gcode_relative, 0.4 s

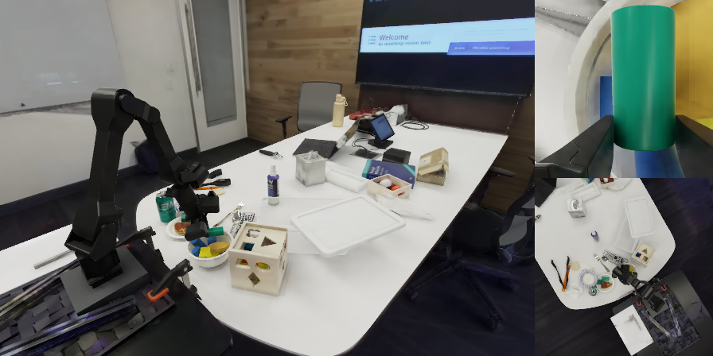R 313 77 86, 29 -9 -95, -60 -79 -11, 27. Camera -58 -579 638, 64 63 -45, 69 -72 -2

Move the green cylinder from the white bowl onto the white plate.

G91 G1 X0.4 Y0.2 Z32.6 A0.0 B0.0 C0.0 S22.1
